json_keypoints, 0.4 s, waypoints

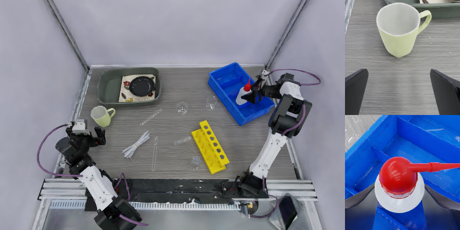R 476 -369 95, 47 82 -33, 87 -49 -1, 57. L 234 386 127, 96 1 -26, 1 -100 1, 86. Camera -171 -10 951, 51 3 -86, 1 -100 -2
{"right": {"points": [420.4, -467.3, 134.6, 442.8, -349.7, 95.4, 509.6, -387.7, 94.8]}, "left": {"points": [118.2, 384.8, 158.5, 234.5, 333.3, 127.1, 233.2, 438.9, 126.5]}}

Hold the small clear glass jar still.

{"right": {"points": [419.6, -468.7, 136.6, 434.0, -346.4, 97.4, 517.1, -393.7, 96.9]}, "left": {"points": [118.2, 384.7, 158.7, 234.5, 333.3, 127.0, 233.1, 438.7, 126.3]}}
